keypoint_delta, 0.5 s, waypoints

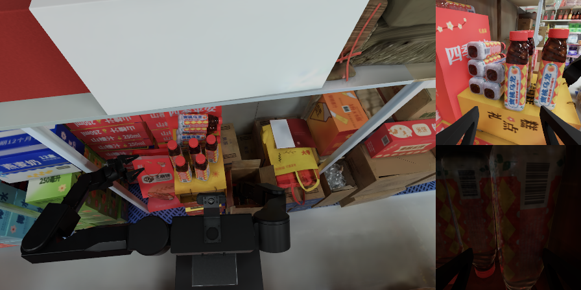R 106 1581 426, -17 98 -11, -99 -17 -2, 76. L -362 969 414, 89 1 45, 45 -1 -89, 67. Camera 1699, -2 89 46, 100 2 0

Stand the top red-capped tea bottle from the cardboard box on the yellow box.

R503513499508500500499501497 L500500500502500496498500504
